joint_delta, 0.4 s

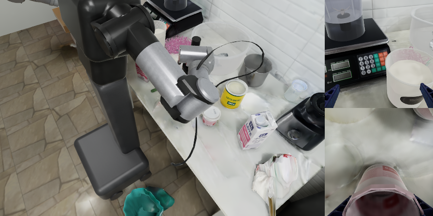R joints -17 -69 35 -130 -57 83 5, 213 -273 53, 2 -2 -100, -64 -77 0, 75. L joints 66 45 11 -136 10 -17 62, 243 315 215, 94 -25 -25, -26 -97 1, 103. Camera -211 -710 858, 31 47 -82, 83 -55 0

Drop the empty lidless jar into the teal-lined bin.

R485460455451440530523458
